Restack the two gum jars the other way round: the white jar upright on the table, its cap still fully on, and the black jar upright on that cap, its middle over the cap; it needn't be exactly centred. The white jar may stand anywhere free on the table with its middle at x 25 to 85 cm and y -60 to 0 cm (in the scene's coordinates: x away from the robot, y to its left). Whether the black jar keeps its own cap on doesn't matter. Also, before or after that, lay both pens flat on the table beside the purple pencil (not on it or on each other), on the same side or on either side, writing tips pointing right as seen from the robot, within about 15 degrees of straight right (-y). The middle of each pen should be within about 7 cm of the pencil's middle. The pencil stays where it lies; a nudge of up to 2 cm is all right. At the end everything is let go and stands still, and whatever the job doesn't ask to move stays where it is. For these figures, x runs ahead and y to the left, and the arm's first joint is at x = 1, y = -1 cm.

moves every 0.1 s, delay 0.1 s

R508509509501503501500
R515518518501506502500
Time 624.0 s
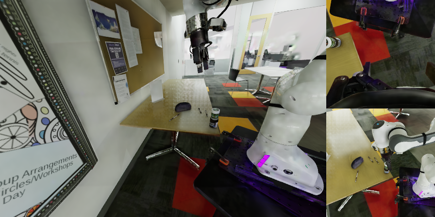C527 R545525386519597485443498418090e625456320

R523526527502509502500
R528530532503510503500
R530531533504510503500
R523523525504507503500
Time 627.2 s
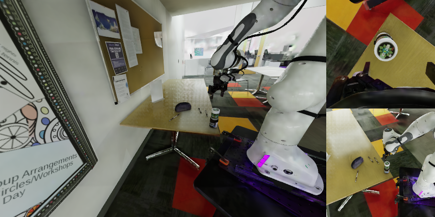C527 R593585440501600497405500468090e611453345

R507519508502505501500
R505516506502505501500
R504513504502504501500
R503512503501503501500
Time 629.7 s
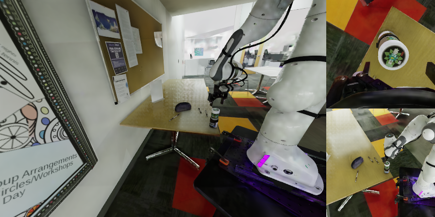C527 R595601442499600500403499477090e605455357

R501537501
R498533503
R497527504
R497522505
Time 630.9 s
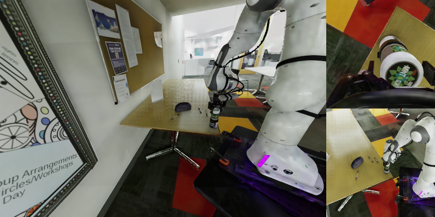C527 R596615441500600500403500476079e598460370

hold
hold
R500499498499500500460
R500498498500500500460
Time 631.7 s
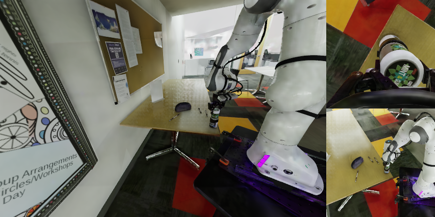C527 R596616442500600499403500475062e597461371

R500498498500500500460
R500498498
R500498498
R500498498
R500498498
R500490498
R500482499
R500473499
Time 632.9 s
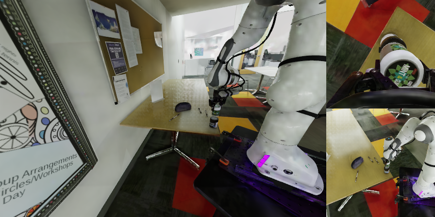C527 R596609442500600499403500474062e601458365

R498497497
R498499499
R498499500
R498499501
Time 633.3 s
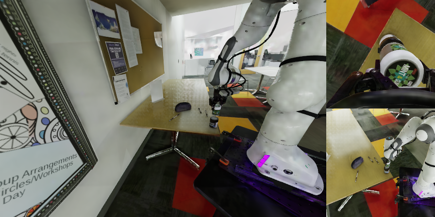C527 R596608441500600498403499475062e602457363

R499499501
hold
hold
hold
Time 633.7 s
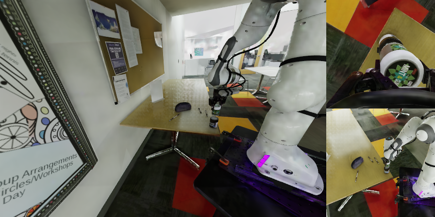C527 R596607441500600499403500475061e601457363

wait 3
R486501505
R472501509
R459502513
R452504517
R450507519
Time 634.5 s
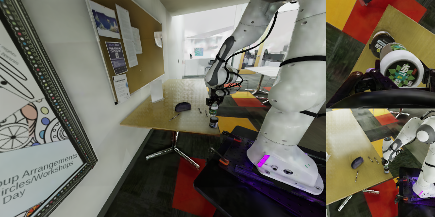C527 R589606442500600500403500475062e600457363

R464510516
R466519516
R466526516497501499490
R460532517497501500490
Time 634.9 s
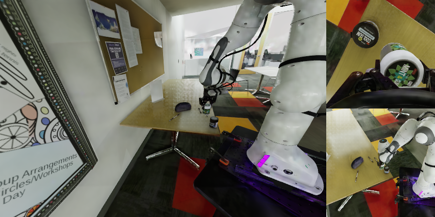C527 R577606446500600502403500474062e596459365

R467529514
R472538513
R478546513
R480552512
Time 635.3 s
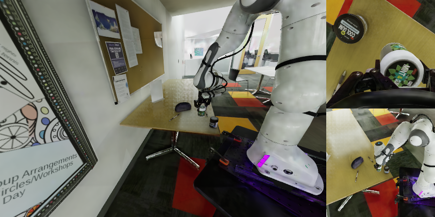C527 R569612448500600500403500474061e590463371

R484544511
R488543509
R492539509
R494537508
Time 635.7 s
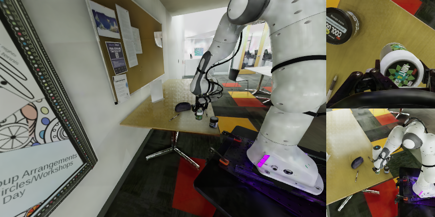C527 R565622449501600500403501475061e584468378

R495535507
R496532506
R496529506
R496526505
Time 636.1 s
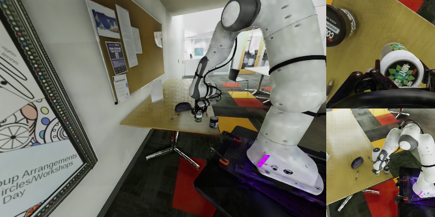C527 R565628450501600500403501475061e581472382

R496524505
R496522504
R496522503
R496523503
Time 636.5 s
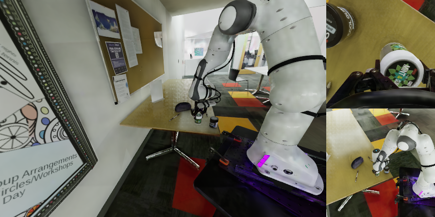C527 R565631450501600500403501475061e580474385

R496521503
R496518503
R497516503
R497514503
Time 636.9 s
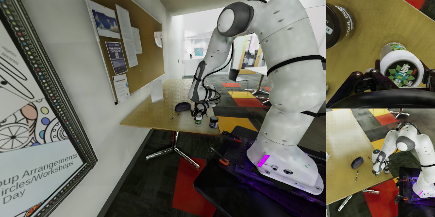C527 R565633450501600500403501475061e580476386

R497514502
R496514502
R497513502
R498510502
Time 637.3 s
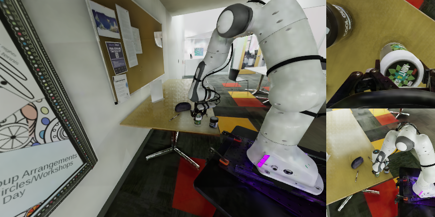C527 R564635450500600500403500475061e580477387

R499505502
hold
hold
hold
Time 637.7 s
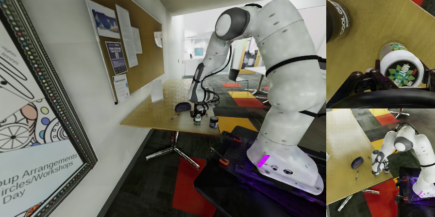C527 R564637451499600499403499475061e580479389

R500499498
R500499498
R500499498
R500499498
R500499498
R500499498
R500499498
R501499498
R501499498
R501499498
R501499498
R501499498
R501499498
R501499498
R501499498500500500529
R500499498500500500529
R500499498500500500529
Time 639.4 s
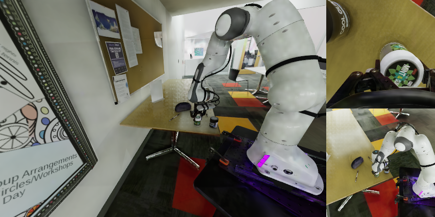C527 R564637451500600499403499475065e580479389

R500499499500500500522
R499498501500500500513
R499498502
R499498502
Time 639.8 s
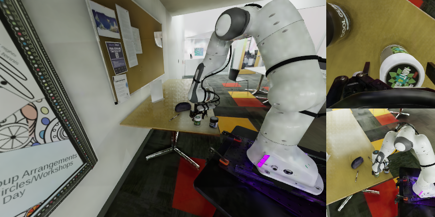C527 R564637450500600499403499475091e580479389

R499498502
R499498501
hold
hold
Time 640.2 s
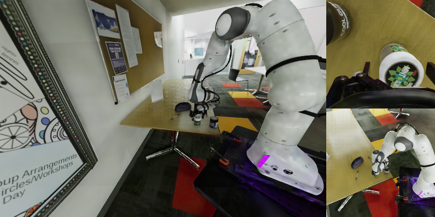C527 R564637451499600499403499475091e580478389

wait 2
R500487500
R500473500
R507455498
R515442496
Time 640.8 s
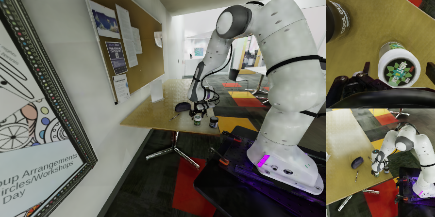C527 R563634451499600499403499475091e581476386

R529448490
R540458485
R546471482
R549481482
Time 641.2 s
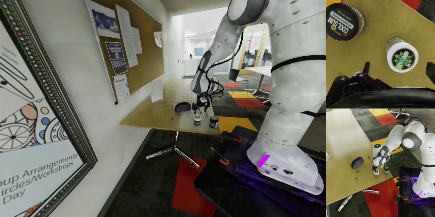C527 R570620451499600499403499476091e586467378

R551487484
R549489486
R544495489
R537499491
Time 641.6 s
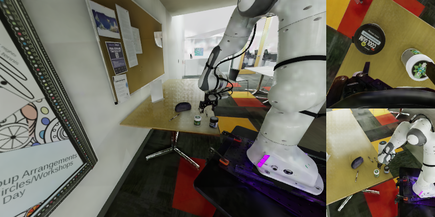C527 R583616446499600498403499476091e593463373

R530502494
R525503497
R519502500503499499500
R515504502503499500500
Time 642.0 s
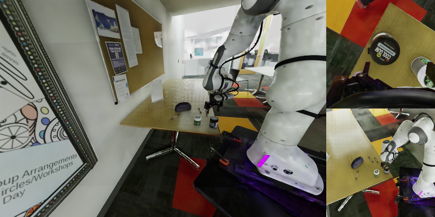C527 R591617443499600496403499476091e596462373

R511505504503499500500
R510507504503499500500
R508509505503500500500
R508512505503500500500
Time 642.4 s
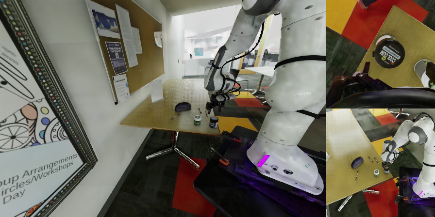C527 R594618442500600496403499475091e596462373

R507514506503500500500
R507513506503500499500
R506511507
R505508507
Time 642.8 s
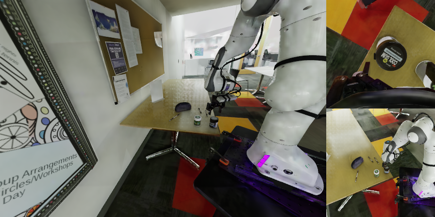C527 R594619442499600497403499476091e596463374

R504507507
R504506507
R504506507
R504506506
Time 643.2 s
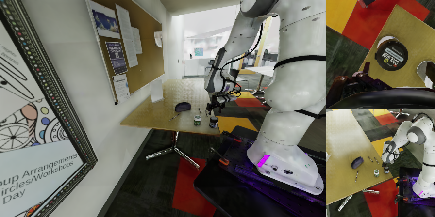C527 R595620442500600498403499476091e596463375

R503505504
R502503503
R500500503
R499499503
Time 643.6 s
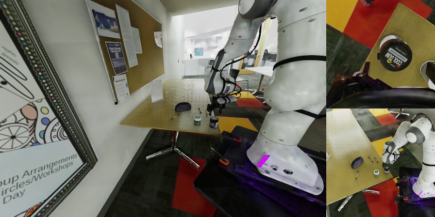C527 R596621443500600499403500476091e596464376

R499498503
R499499502
hold
hold
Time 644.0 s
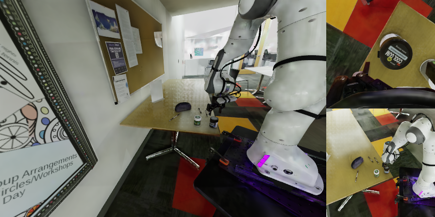C527 R596621444500600500403500475091e596464376

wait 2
R500509496
R501518493
R501529493
R503536496
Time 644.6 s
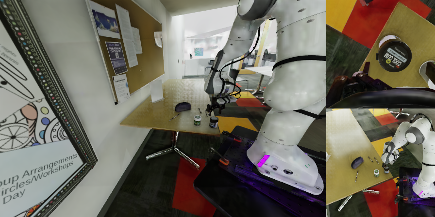C527 R595623442499600499403499476091e595465378

R503536498
R502533501
R502525503
R501518505
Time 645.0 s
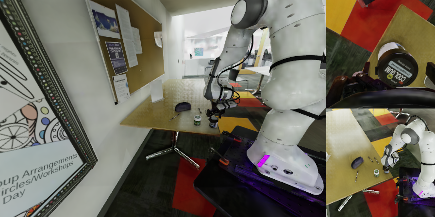C527 R596633441500600498403499476091e595470385

R501510505501499500489
R501504504501500500489
R501501503502500500491
R501500502
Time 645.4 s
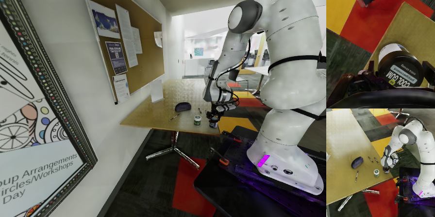C527 R596636441500600498403499475079e595473389

R500499502
hold
hold
hold
